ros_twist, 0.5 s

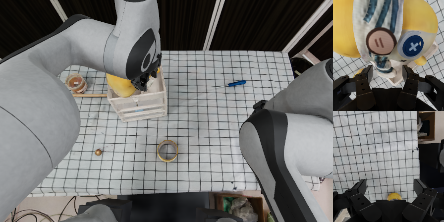R 331 -243 312, 0 0 -100, -100 1 0, 85. L 490 92 294, 1 0 -100, 90 -43 1, 53. Camera 158 3 870, 37 3 -93, 10 -100 1

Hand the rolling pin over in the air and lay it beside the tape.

right_twist: {linear: {x: 0.000, y: 0.000, z: 0.000}, angular: {x: 0.00, y: 0.00, z: 0.00}}
right_gripper: {position: 0.085}
left_twist: {linear: {x: 0.007, y: 0.031, z: 0.173}, angular: {x: 0.01, y: 0.01, z: 0.09}}
left_gripper: {position: 0.053}
